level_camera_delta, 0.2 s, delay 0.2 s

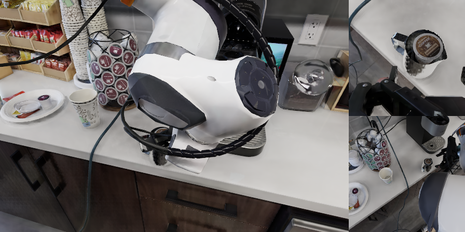R -10 374 400, -31 77 57, 88 1 47, 88. Camera 490, 0 60 80, 100 0 0

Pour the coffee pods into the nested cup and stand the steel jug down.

R494512512500500500500
